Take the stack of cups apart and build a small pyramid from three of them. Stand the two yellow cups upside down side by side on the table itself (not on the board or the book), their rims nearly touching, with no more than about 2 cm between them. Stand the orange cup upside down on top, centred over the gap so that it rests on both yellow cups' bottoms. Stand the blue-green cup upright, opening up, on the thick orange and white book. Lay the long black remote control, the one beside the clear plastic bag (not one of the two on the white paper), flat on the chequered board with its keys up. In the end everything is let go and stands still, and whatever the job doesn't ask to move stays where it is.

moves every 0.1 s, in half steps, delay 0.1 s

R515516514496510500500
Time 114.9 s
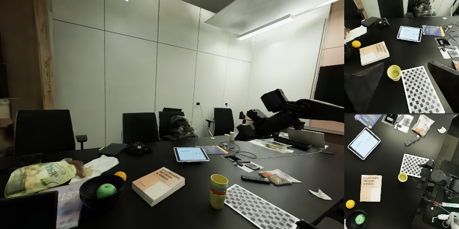C507 R579542397469560574592499539086

R527534528494518501500
R553564553488536502500
R572584572482548505500
R582594580479554507500
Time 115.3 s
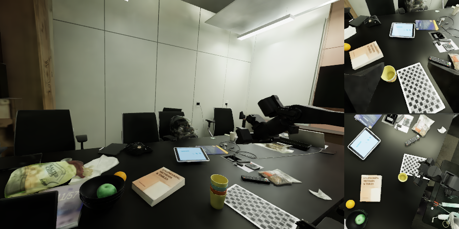C507 R586550405481564574597502523086

R581592578482554508500
R578592578484554509500
R581592578484554509500
R580592581484554512500
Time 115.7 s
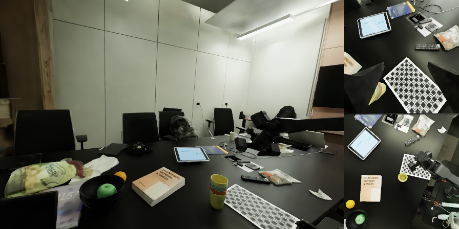C507 R602569421504573568599508485086

R580590581485556513500
R580590581486556512500
R579590579486556512500
R579590579487556514500
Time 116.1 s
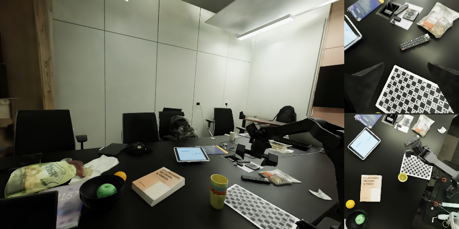C507 R619588437522581555585512448086

R579588579490556515500
R573580573492552514500
R567572566493546513500
R544548546496532509500
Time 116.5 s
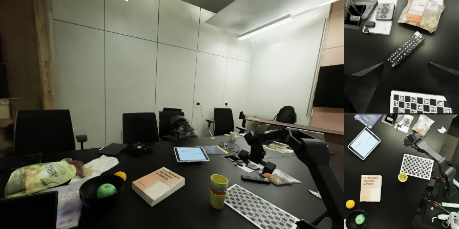C507 R634606452531587538559514420086

R527530528497520506500
R512512514499510503500
R505504504
hold
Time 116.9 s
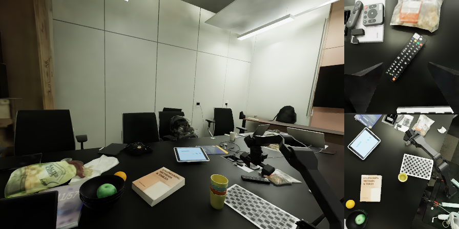C507 R639611457532589533547515413086

hold
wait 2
R506520506500500500490
R511538512500500500490
R516556516
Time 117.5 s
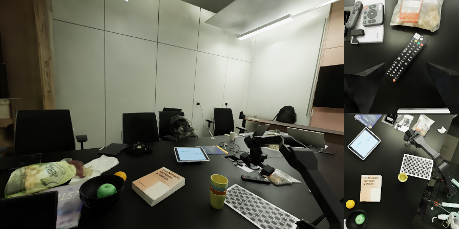C507 R639614457533589533547515413076

R519562517
R514552517
R511540512
R507520508500500500460
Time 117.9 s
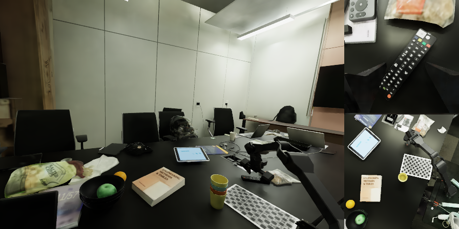C507 R643625460533589532547515413077

R502508503500500500460
R501502502500500500460
R502502499500500500477
R500502500500500500480
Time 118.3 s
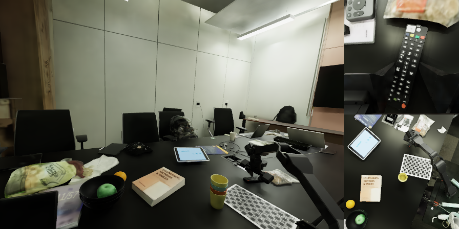C507 R643626461533589533547515413043

R501504497498500501480
R500502500498500501480
hold
hold
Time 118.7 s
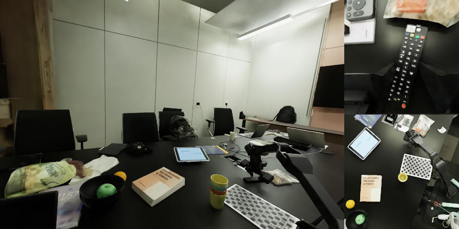C507 R643626461533589532547515413042

hold
R497474495500498500490
R493452492500494500490
R467444457502460499490
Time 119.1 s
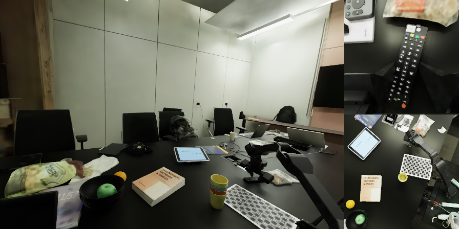C507 R643625460532589532547514413042

R440448421502430499490
R419474392499408498490
R417482393502404499490
R416490391502404499490
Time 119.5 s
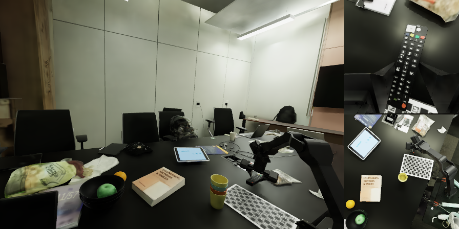C507 R631617444513590543582514445042

R415498390500404500490
R418504390500406500490
R419504392502406499490
R430512408502420499490
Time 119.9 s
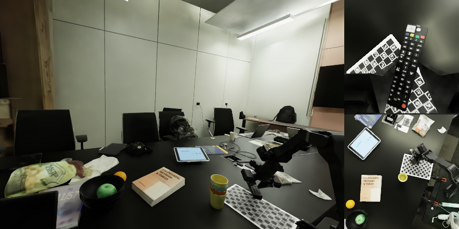C507 R614617422484590541599515507042

R444518426502434499490
R469526460501464502490
R489530488501486502490
R498520501
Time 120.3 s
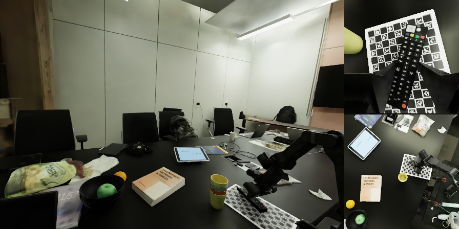C507 R604621409469589532589515544042

R499504503
R500496504
R500496504
R500496504
R500498504
R501496502
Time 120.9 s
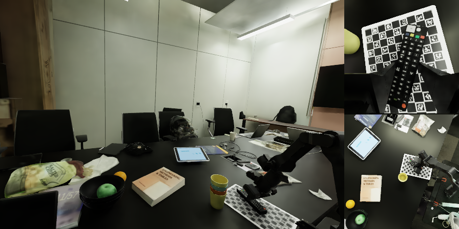C507 R604623409469589532589515544042

hold
hold
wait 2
R499506503
R499512503
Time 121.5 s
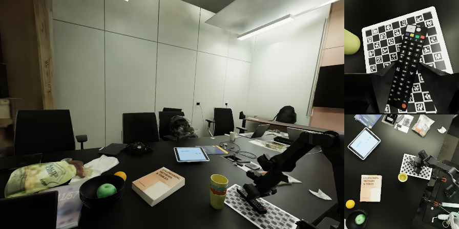C507 R604623410469589533589515544042

R498510501502500499523
R500504500502500499523
R499502498500498500520
hold
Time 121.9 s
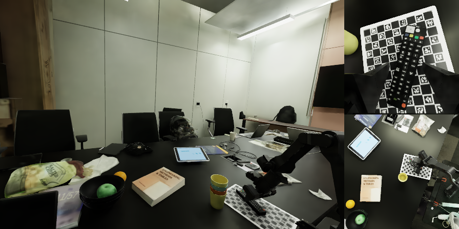C507 R604624410469589533589514544066

hold
hold
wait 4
R506478494
R510456490
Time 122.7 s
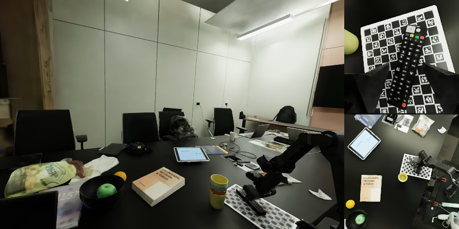C507 R604624410469589533588515544065

R485424481517500509521
R458404471530498517521
R419414463546496525511
R396428462557496528500
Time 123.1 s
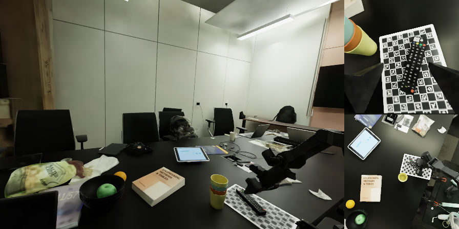C507 R599609405462581545587514548088

R388438460562498525500
R391434461566502523500
R407444465557504516500
R424452471549506514500
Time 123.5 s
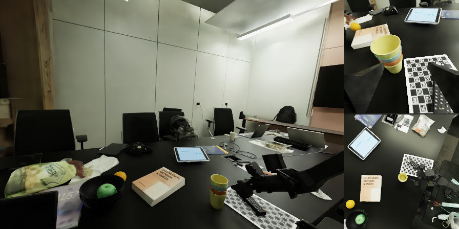C507 R577596397451549572584507553086

R452466484532504507500
R467480486519502505500
R488490495508502502500
R496498497
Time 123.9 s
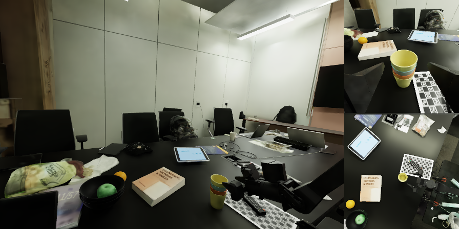C507 R568589394451530582585499552086

hold
hold
hold
hold
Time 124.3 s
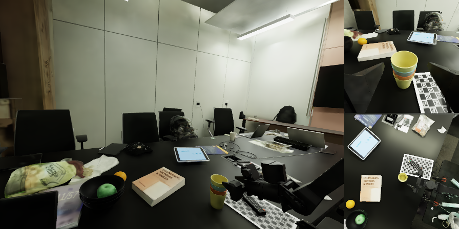C507 R568589394451529582586499552086

R490506515
R478514531
R471520546
R467524551
R473520542
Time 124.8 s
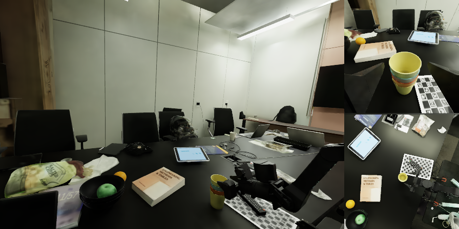C507 R563593400451530582586499552086

R479516532
R489508518500500500468
R494502510501500502468
R499500503500500500479
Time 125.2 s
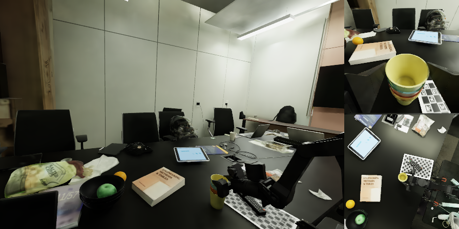C507 R560596406451529582586499552074

R500502500500500500481
R500500500500500500481
R500500500500500500481
hold
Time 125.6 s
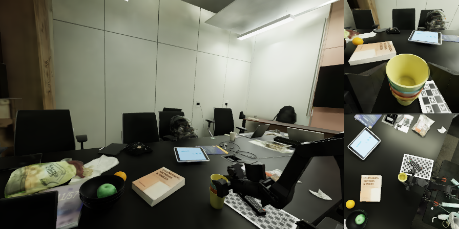C507 R560596406451529582586499552073

hold
R500474500
R500446500
R500410500
R499388498
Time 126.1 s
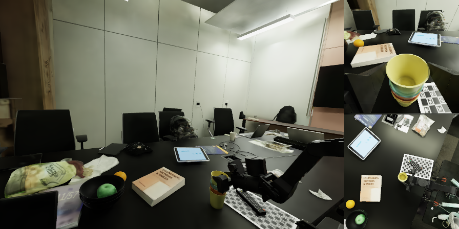C507 R560589406451530582586499552073

R472420479473490481490
R444464458444482462490
R426518438425476444490
R419546433420474435490
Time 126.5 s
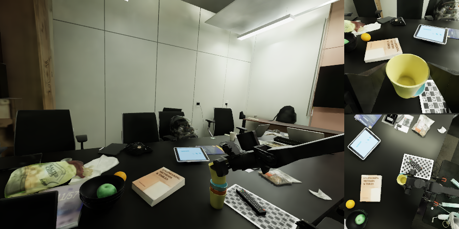C507 R552577401452557567581499559073

R426584438427474435490
R434606443437478441490
R441622453447480447490
R444622458453482449490
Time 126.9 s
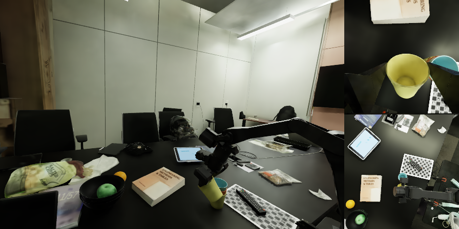C507 R538594389478595523569499572073

R455610465460484454490
R466592473465488458490
R482564485476494470490
R494540494485498481490
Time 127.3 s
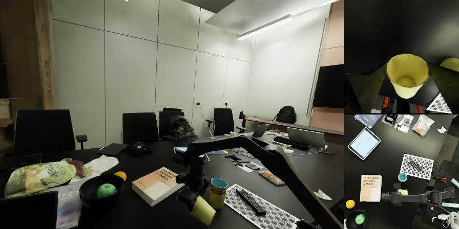C507 R530616382508600495561499579073

R499518498493500492490
R499506498
hold
hold
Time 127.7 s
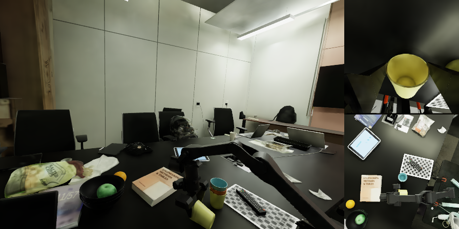C507 R529620382514599490561499579073

hold
R500506500
R501510502
R502512499
R499512498
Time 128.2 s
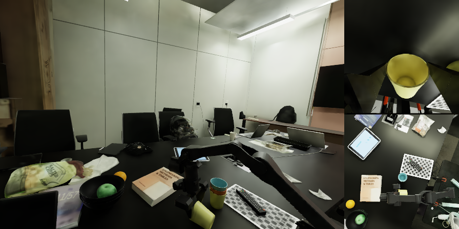C507 R529621382514599490561499579073

R500508500500500500514
R500504500500500500513
R500502500500500500512
hold
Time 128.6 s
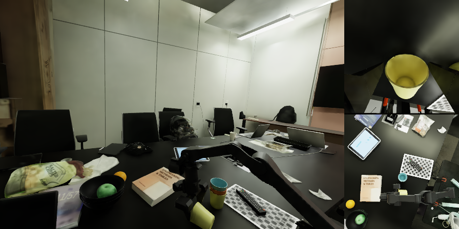C507 R529622382514599490561499579087

hold
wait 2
R506502494514500517500
R511506491527500535500
R516510488541500553500
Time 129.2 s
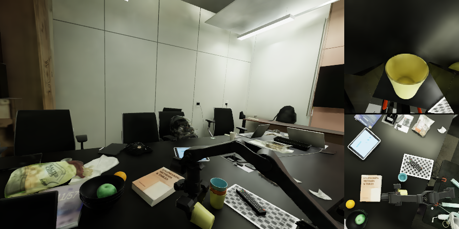C507 R530622381506600496561499579086

R511504491535500547500
R516506488542500554500
R513500490532500541500
R515504487537500550500
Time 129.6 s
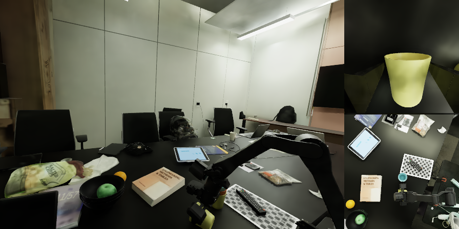C507 R533623379472593523561499579086

R515496487545500560500
R520502486540500551500
R510492494527500535500
R505498497511500515460
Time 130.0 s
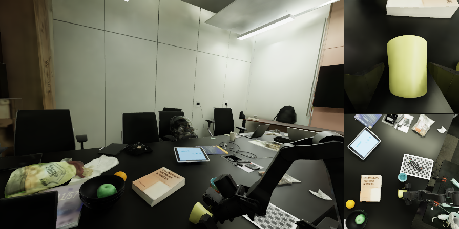C507 R536623377444570545561499579086

R502502499503500505460
R500502500500500500473
R501504497499500498480
R502504499499500498480
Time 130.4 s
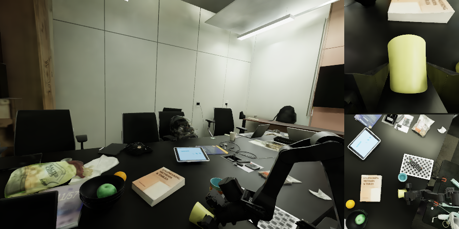C507 R536622377440565547561499579065

R502504499500500500480
R502506499
R502504499
hold
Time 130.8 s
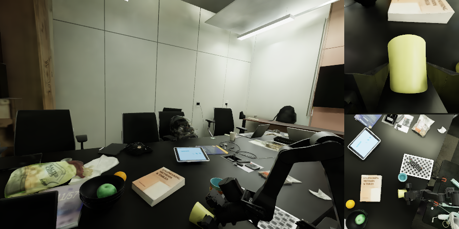C507 R536622377440565547561499579065

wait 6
R500482500488512507490
R500462500477524515490
R493454504453548535490
R486454508439564550490
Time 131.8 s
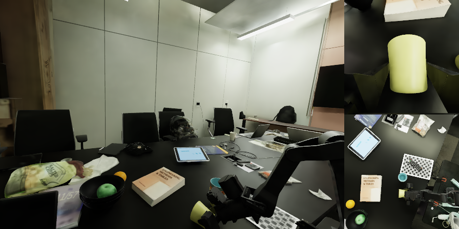C507 R537619376442567546570513570065

R483472507428574556490
R481484506427572555490
R481490506427572555490
R479488507426572553490
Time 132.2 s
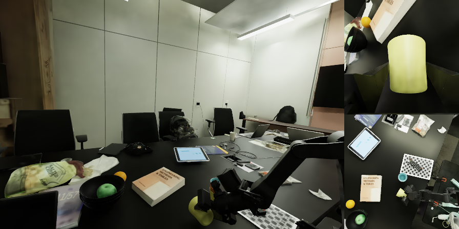C507 R534615378440567543578562512065

R479490507425572551490
R479490507425572551490
R481490506424574549490
R482490505424574549490
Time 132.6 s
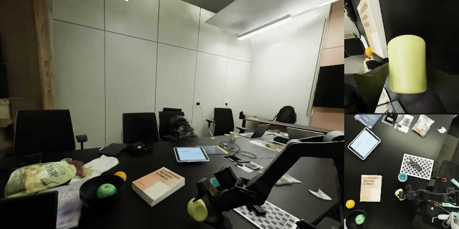C507 R531614379438567540541572443065

R481492506424572548490
R481492506424572548490
R482498508426570544490
R485508506431566541490
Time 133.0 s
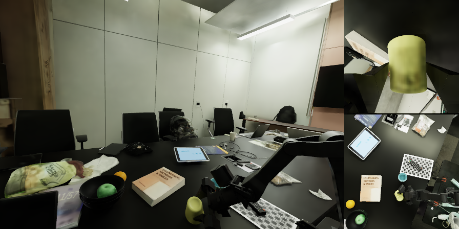C507 R528614379436567537482534408065

R489516504454546528490
R492520502473526517490
R495510503491510508490
R497498502497504504490
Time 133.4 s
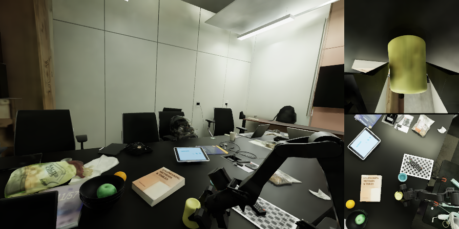C507 R527619379436568536453501412065

R497494502
R497494502
R497494502
R497494502
